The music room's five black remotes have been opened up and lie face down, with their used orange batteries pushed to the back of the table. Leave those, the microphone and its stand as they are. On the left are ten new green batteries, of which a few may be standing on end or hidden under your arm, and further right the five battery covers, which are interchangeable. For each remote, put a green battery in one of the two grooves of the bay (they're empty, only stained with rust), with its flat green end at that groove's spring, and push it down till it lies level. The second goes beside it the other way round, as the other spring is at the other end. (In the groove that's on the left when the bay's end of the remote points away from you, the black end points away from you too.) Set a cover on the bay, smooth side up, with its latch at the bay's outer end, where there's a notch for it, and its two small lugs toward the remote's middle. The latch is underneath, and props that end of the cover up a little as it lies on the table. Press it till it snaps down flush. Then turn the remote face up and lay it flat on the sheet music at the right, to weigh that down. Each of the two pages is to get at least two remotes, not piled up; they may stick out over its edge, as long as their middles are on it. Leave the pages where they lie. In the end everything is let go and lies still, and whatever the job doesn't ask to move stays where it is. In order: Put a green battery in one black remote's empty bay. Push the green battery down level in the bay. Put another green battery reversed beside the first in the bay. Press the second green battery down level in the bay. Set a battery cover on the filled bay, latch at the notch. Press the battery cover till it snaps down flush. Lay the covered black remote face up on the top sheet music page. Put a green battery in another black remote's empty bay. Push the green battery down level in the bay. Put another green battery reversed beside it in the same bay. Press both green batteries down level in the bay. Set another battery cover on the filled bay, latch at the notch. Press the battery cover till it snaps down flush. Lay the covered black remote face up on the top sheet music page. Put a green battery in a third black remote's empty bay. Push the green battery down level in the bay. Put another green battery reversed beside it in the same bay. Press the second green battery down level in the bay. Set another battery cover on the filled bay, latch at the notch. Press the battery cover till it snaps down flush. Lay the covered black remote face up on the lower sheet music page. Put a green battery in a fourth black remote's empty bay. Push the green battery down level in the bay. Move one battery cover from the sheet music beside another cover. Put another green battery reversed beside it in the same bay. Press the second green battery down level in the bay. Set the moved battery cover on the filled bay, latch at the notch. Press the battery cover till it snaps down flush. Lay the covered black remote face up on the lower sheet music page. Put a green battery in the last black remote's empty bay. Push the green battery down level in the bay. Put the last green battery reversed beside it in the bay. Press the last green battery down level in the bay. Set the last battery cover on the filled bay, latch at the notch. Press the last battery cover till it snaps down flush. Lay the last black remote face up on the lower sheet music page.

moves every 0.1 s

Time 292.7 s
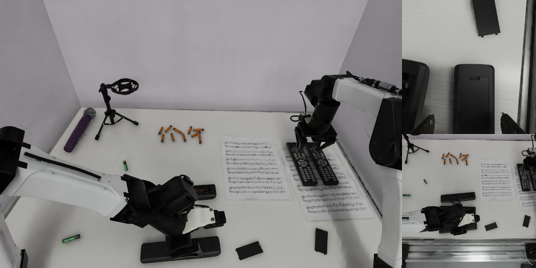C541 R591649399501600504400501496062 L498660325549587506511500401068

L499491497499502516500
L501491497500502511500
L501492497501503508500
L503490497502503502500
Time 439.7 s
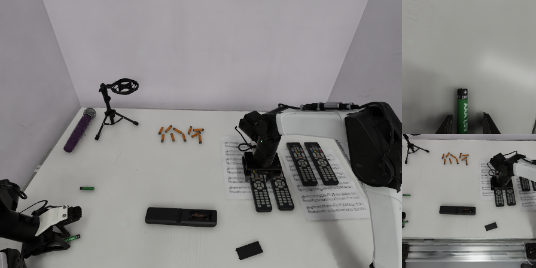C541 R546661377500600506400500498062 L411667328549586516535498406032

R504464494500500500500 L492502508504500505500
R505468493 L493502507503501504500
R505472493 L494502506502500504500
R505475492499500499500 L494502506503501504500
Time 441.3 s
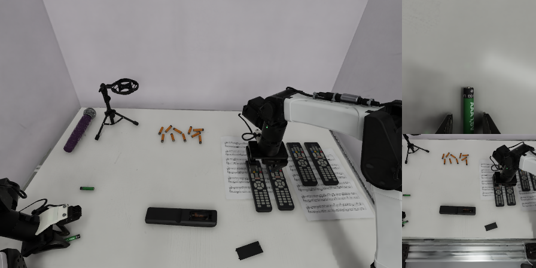C541 R547649375501600505400501498062 L410667329548586518535500406032

L496502503
R500504499 L496502503
R501504500 L495501503502500503500
R501504500 L495501503502500503500
R501504500 L495501503502500503500
R500504500 L496502502
R500504500 L496502502
R500503500 L496502502
R500503500 L496502502
R500503500 L497502502
R500503500 L496502502501501503468
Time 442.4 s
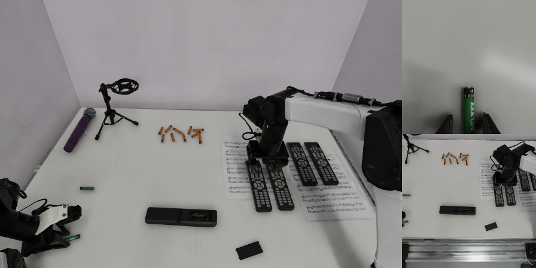C541 R547648375501600505400501498062 L410667330548586518535500406024

R500503500 L496502502501501503468
R500503500 L497502500500500502484
R500503499 L498502499499500502492
R500503499 L498502498499501502492
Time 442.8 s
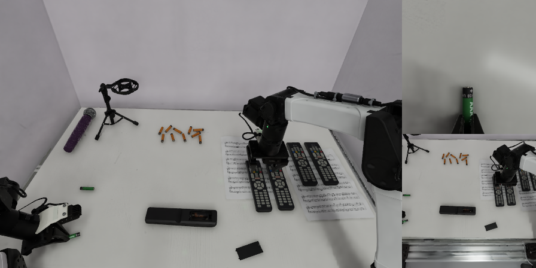C541 R547648375501600505400501498062 L409667331547586520535502406009

R500503500 L498502497499501502492
R500502500 L496493502501500503492
R500502500 L494484507504500504492
R500500500 L498467505502499503492
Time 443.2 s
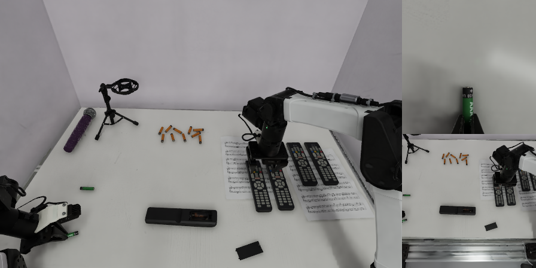C541 R547649375501600504400501498062 L407666332542588522535507407009

L504451502
L529443500497499496492
L552444497493499494492
L563464493488500493492
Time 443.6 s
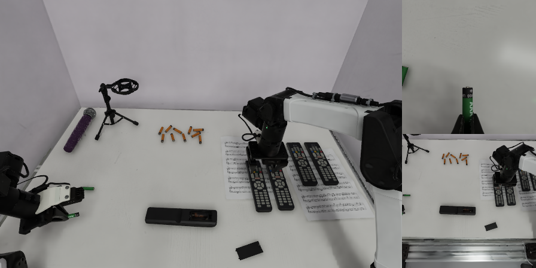C541 R547649375501600504400501498062 L414651337539588527528517405009

L558481494486497494492
L549495498485494496492
L537498502488493497492
L539493508494496497492
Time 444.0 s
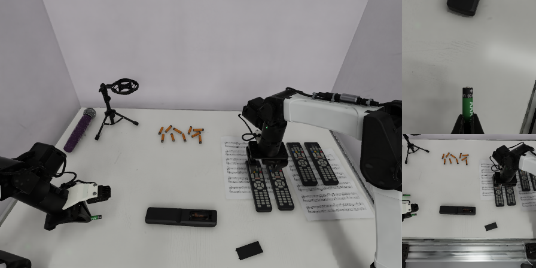C541 R547649375501600504400501498062 L427651335538591514526504403009

L542489511498498497492
L551487511499503498492
L543488509499502497492
L542490509499502498492
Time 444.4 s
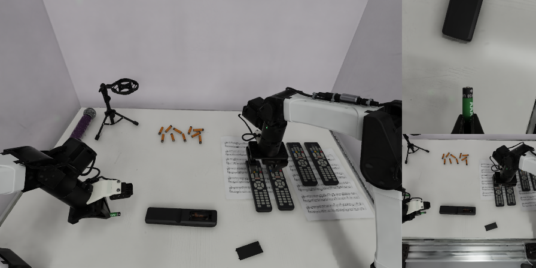C541 R547649375501600504400501498062 L439651338535593511521504402009

L543490508499502498492
L551490507498505499492
L541490506498504498492
L540491505498504498492
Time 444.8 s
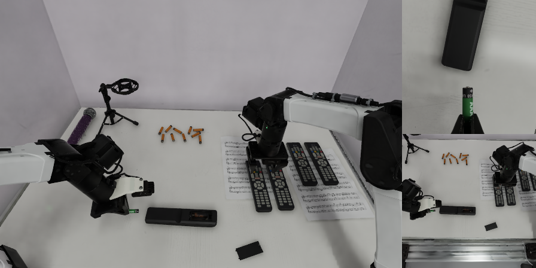C541 R547649375501600504400501498062 L451651341533594510516505401009

L542491503498505499492
L551491503497507500492
L540492501497505499492
L538492500496505500492
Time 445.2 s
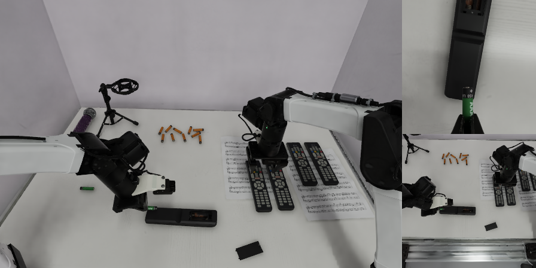C541 R547649375501600504400501498062 L463651344530595508509505401009

L538493499496505501492
L548492499495508502492
L549496498495508502492
L545498497495507503492
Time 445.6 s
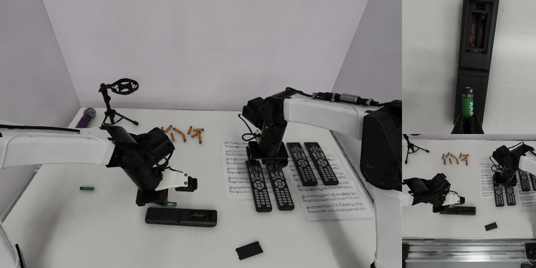C541 R547649375501600504400501498062 L477651347529596507502506400009

L539499495495507503492
L532498494494506503492
L525501492494505503492
L519502491494504503492
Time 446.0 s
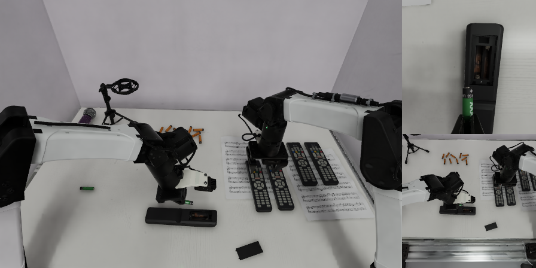C541 R547649375501600504400501498062 L487652350526596505497506400009

L516504490494504502492
L514503489494504501492
L513501489495503501492
L512499489495503500492
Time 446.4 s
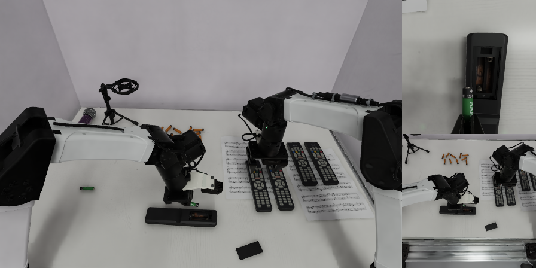C541 R547649375501600504400501498062 L491655351524597504495506400009

L512498489495503500492
L511498489495503500492
L508499488494503501492
L506500487494503501492
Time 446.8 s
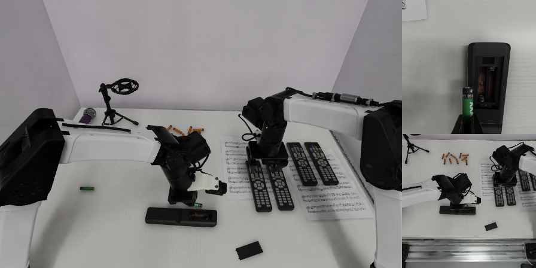C541 R547649375501600504400501498062 L493656351523597504494506400009

L504499486494502501492
L503497486494502500492
L503495487495502500492
L503495487495502499492
L503495487495502499492
L503495487495502499492
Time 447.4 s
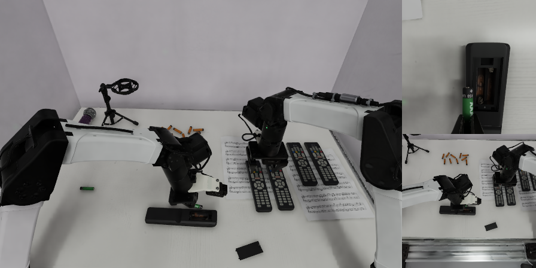C541 R547649375501600504400501498062 L493657350522597504494505400009

L503495488495502499492
L503495491495501499492
L503495495496501499492
L501497497
